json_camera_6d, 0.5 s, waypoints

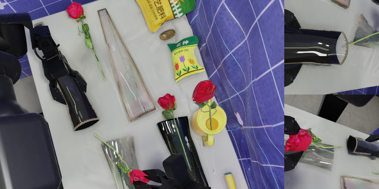R -2 255 934, -63 -1 78, 71 -42 56, 35. L -241 9 1105, 28 69 67, -89 45 -9, 65. Camera 1106, 0 -19 -98
{"right": {"position": [-0.002, 0.255, 0.934], "rotation": [-0.322, -0.906, -0.275, 0.710, -0.423, 0.563], "gripper": 0.035}, "left": {"position": [-0.241, 0.009, 1.105], "rotation": [0.363, 0.568, -0.739, -0.890, 0.446, -0.094], "gripper": 0.065}}

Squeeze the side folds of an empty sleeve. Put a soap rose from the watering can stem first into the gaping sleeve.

{"right": {"position": [-0.065, 0.212, 0.979], "rotation": [-0.160, -0.920, -0.357, 0.733, -0.353, 0.582], "gripper": 0.024}, "left": {"position": [-0.241, 0.010, 1.105], "rotation": [0.363, 0.569, -0.738, -0.890, 0.446, -0.094], "gripper": 0.059}}
